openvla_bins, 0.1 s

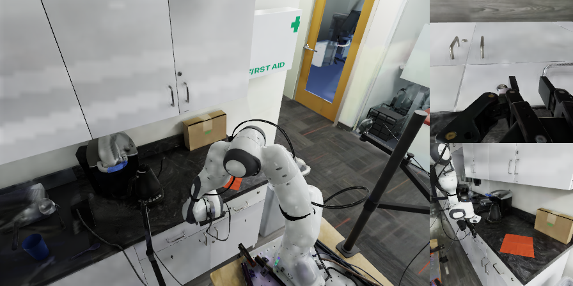R -85 427 1358, -14 73 67, -87 23 -44, 31. Camera 1360, 0 -80 -61

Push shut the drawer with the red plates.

128 128 128 128 128 128 89
